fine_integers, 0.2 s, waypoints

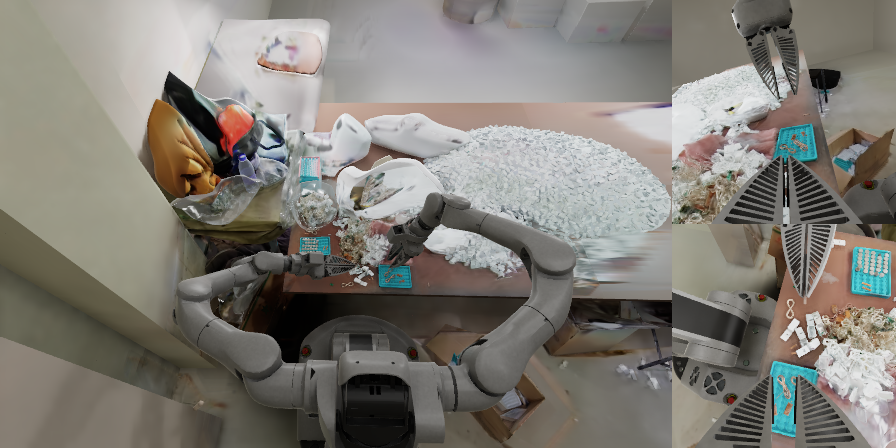R 487 -111 153, -7 34 -94, 98 21 0, 25. L 486 38 117, 16 -91 -38, -96 -7 -26, 3. Camera -131 50 1296, 57 3 -82, 2 -100 -3
48691,-11104,15337,-17855,-22169,-3270,2462,48611,3797,11736,14803,-16389,12617,255

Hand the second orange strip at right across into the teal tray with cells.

48487,-13345,14690,-18289,-22259,-2839,2656,50578,6432,11974,15091,-18454,12246,0
